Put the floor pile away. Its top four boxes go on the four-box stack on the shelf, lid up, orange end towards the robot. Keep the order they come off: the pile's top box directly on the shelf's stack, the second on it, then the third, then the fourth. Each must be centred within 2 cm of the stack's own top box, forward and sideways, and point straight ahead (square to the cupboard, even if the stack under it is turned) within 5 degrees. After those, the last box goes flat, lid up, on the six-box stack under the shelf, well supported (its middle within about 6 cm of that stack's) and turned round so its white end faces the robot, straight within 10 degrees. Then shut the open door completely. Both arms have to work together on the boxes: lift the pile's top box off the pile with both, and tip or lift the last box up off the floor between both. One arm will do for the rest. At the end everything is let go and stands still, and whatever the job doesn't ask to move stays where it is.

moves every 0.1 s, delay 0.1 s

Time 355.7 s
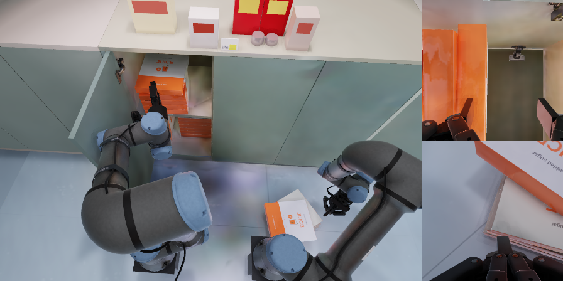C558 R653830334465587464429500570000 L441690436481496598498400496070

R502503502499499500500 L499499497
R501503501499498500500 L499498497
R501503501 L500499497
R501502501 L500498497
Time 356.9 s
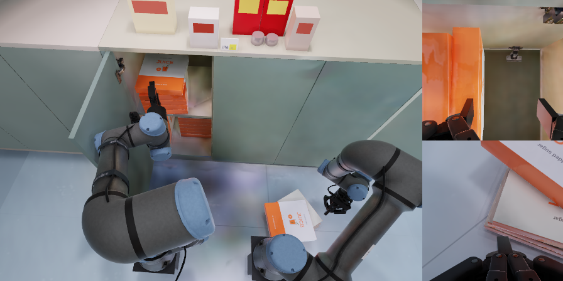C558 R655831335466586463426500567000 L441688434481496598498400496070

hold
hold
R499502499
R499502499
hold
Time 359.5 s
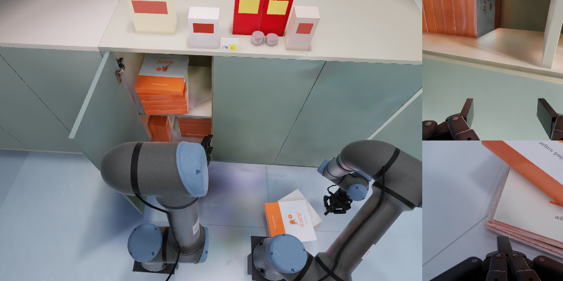C558 R655832335466586463425500567000 L503755406532531589500406533070

L570558467500517500500
L577567453499520500500
L576572439499521500500
L572573427500522500500
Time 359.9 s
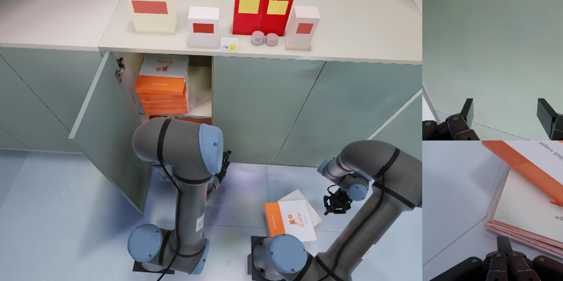C558 R655832335466586463425500567000 L528776392551532580507406533070

L562569418500521500500
L549562416500519500500
L536552423499516501500
L523539437500512501500
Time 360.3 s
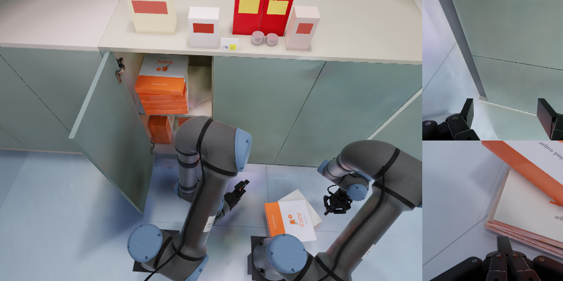C558 R655832335466586463425500567000 L548801362570532565515406530070

L513524460500508500500
L505510482500504500500
L501503495
hold
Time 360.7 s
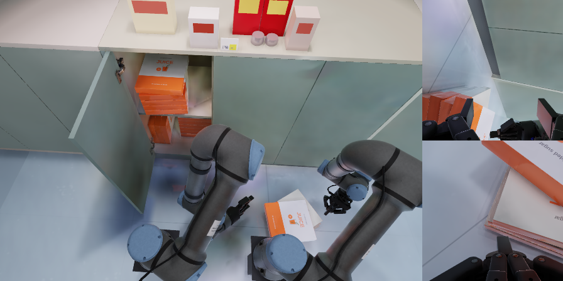C558 R655832335466586463425500567000 L552809348575532558518406529070

hold
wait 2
L507504497502502499500
L525517486506507496500
L545533468511514493500
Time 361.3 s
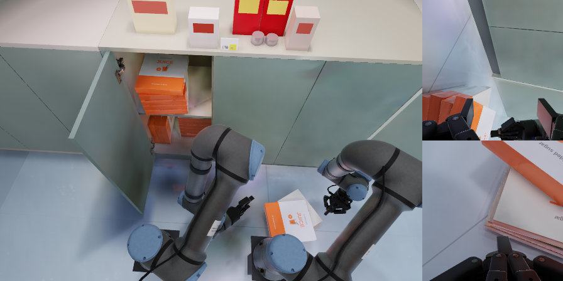C558 R655832335466586463425500567000 L553809348575532557518406528070

L554546447514519491500
L549549433515520490500
L536544431513518490500
L520530448508512492500
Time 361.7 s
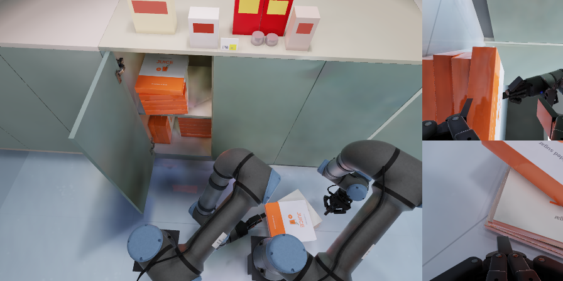C558 R655832335466586463425500567000 L571825328590512542510401507070

L507514474503506496500
L502503493
hold
hold
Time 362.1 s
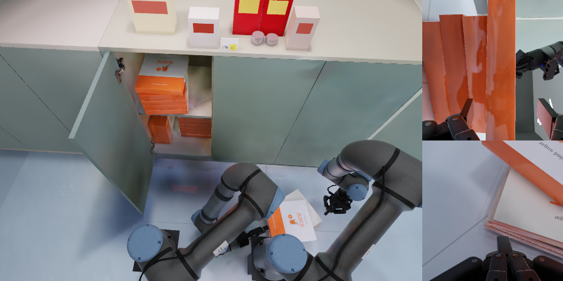C558 R655832335466586463425500567000 L574831318594505534505400502070

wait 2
L506500503
L511500505
L510500505
L510499504
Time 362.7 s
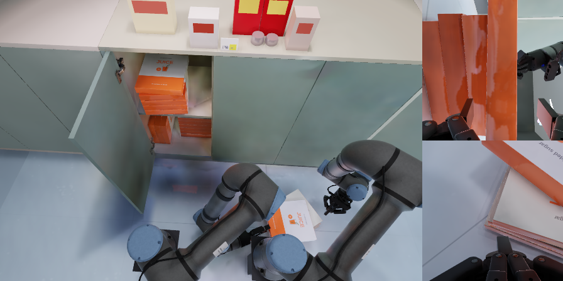C558 R655832335466586463425500567000 L576831319594505534505400502070

L512500505
L516499507
L516500507
L513499505
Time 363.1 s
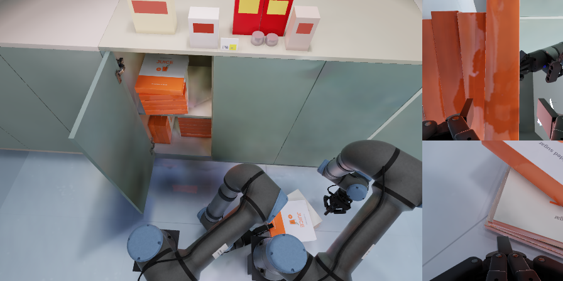C558 R655832335466586463425500567000 L581831321594505534505400502070

L512500505
L512499505
L513499506
L512499505
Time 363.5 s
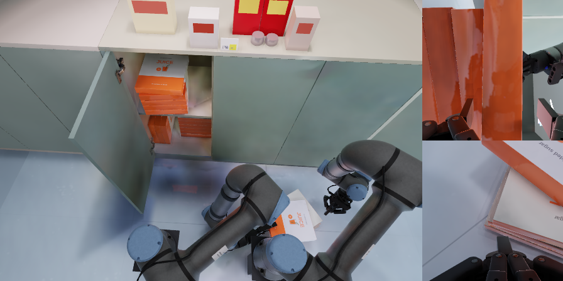C558 R655832335466586463425500567000 L585831322594505534505400502070

L511500505
L510500504
L506499503
L503499501500499500460
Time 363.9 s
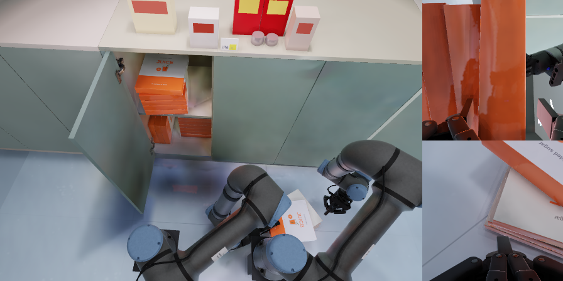C558 R655832335466586463425500567000 L589831324594505534505400502070

L501499500500499500460
L500500500500500500460
L500499501500500500460
L500499501500500500460
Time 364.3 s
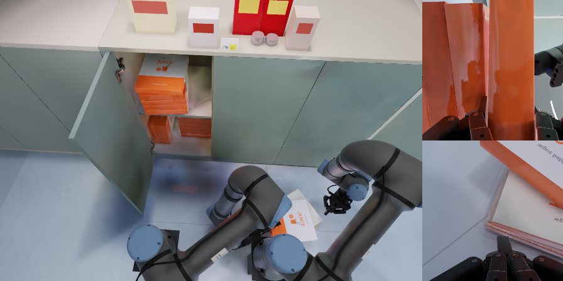C558 R655832335466586463425500567000 L590831324594506535505400502041

L500500500500500500460
L500500500500500500460
hold
hold
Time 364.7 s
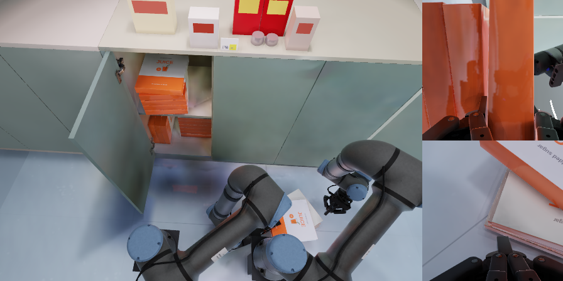C558 R655832335466586463425500567000 L590831324594505535505400502040

hold
hold
L500494500501500499490
L500488500501500498490
L500483500502500497490
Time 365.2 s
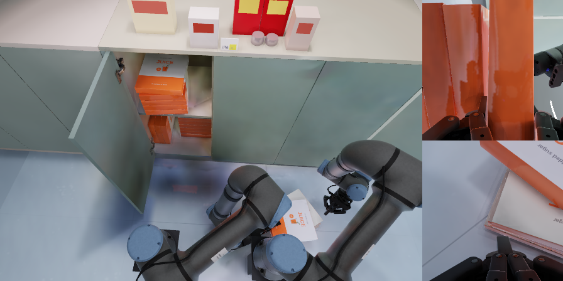C558 R655832335466586463425500567000 L590830324593505535504400502040

L501483500501500497490
L501482500502500497490
L501488501
L500494501
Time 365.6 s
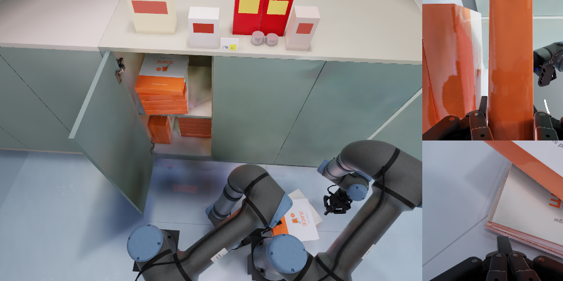C558 R655832335466586463425500567000 L590824324594501535501400500040

hold
hold
L500495503500499500490
L496486510499496500490
L490472520497490502490
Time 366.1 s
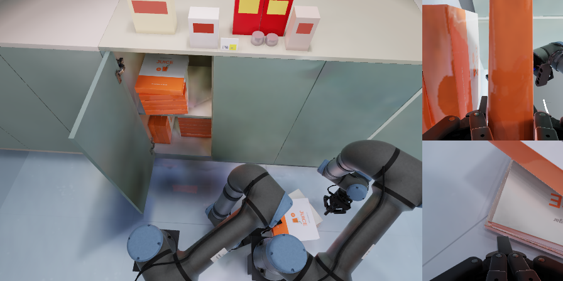C558 R655832335466586463425500567000 L589823324593501536501400500040

L481459529496485503490
L471448532495481505490
L457442532495479506490
L444438528495476507490
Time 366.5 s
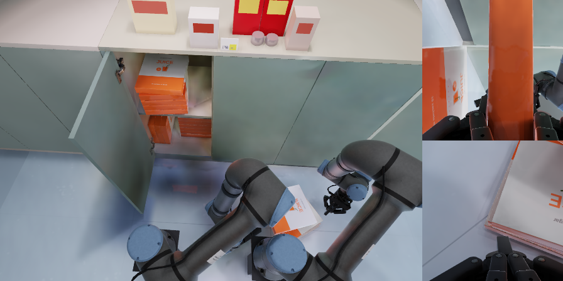C558 R655832335466586463425500567000 L582808335584508553506400506040

L431438522496475507490
L421440515497475507490
L414445507498476508490
L412450500498477508490
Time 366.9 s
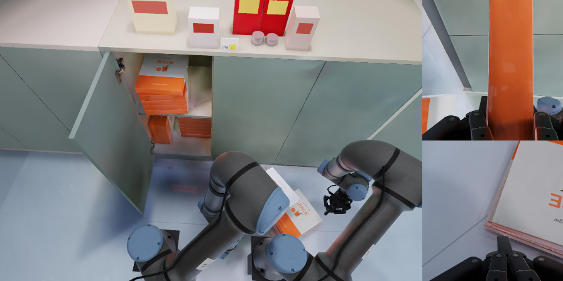C558 R655832335466586463425500567000 L556786343563518576512402513040

L415458494499479507490
L425466491499483506490
L441476491500487505490
L463485494500492503490
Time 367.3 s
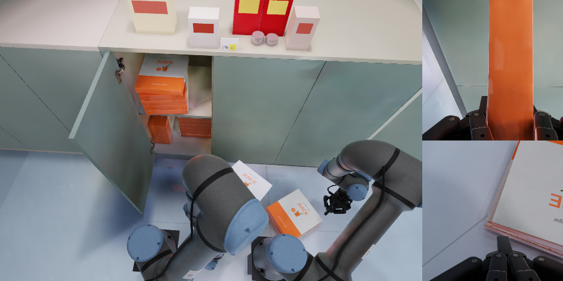C558 R655832335466586463425500567000 L526771342540524589517403518039

L484494497500496501490
L496498499
hold
hold
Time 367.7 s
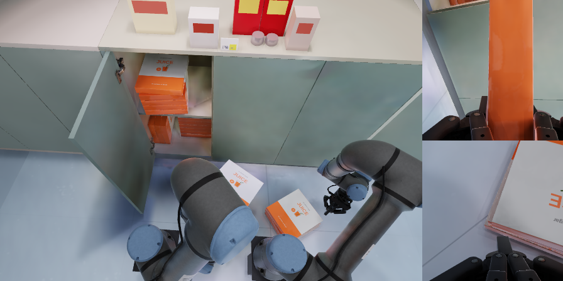C558 R655832335466586463425500567000 L519769341535525590518404520039

hold
L499495505501499499490
L495482517503495496490
L487463533507490492490
L476444547510485489490
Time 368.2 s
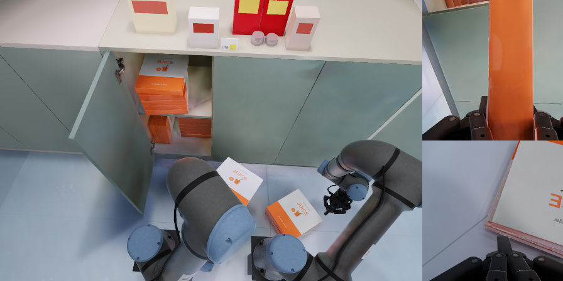C558 R655832335466586463425500567000 L518764345532522592514403518039

L463428555513481488490
L450417557515479487490
L437412551518477488490
L428412541519477489490
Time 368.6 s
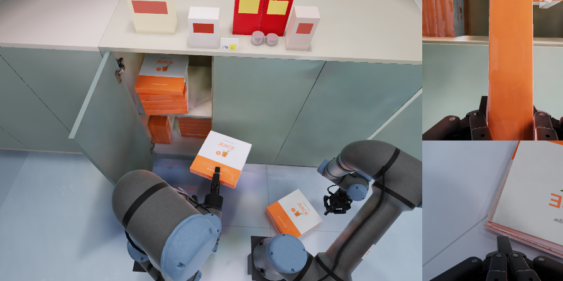C558 R655832335466586463425500567000 L505738365511502599496400503039

L425415528519477491490
L427423516518479492490
L436436506516482495490
L450452499513486497490
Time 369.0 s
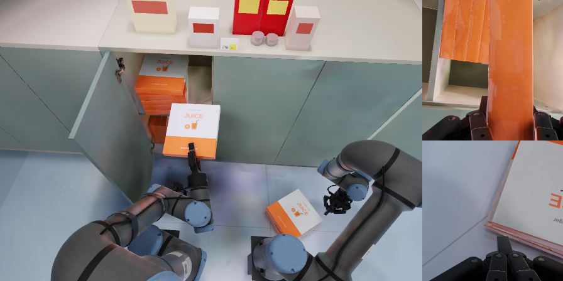C558 R655832335466586463425500567000 L478708376481479596486404477039

L469471497508492499490
L487488498503496499490
L497498500
hold
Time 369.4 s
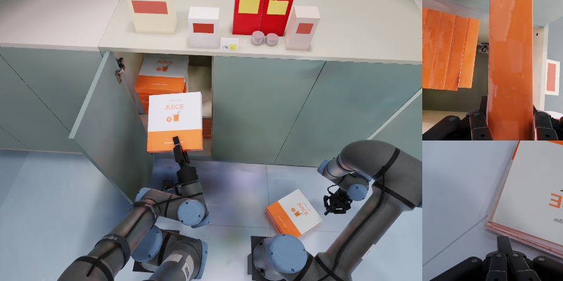C558 R655832335466586463425500567000 L467697376471471591486407466039

hold
hold
hold
hold
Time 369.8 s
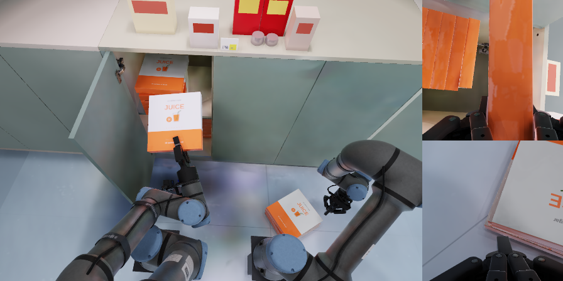C558 R655832335466586463425500567000 L467697376471471591486407466039

L500498507500500501490
L500492528497501504490
L497486556493502506490
L489482581490502508490
L477484594487502507490
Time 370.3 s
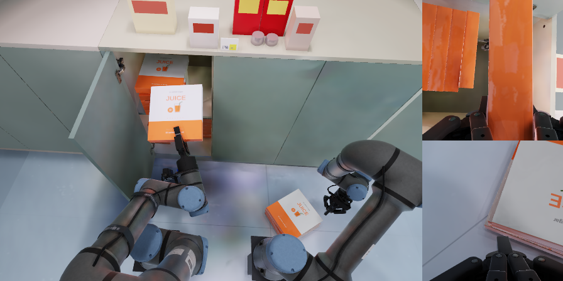C558 R655832335466586463425500567000 L467694389474475593491405471039

L464486597486502506490
L453489590486503504490
L448492576487503502490
L452495556489503500490
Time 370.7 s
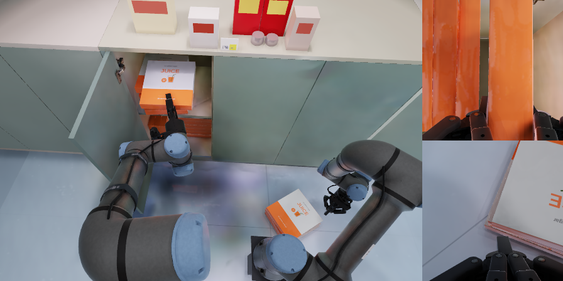C558 R655832335466586463425500567000 L455689424478489597498401488039

L467497534493501500490
L485499514
L497500503
hold
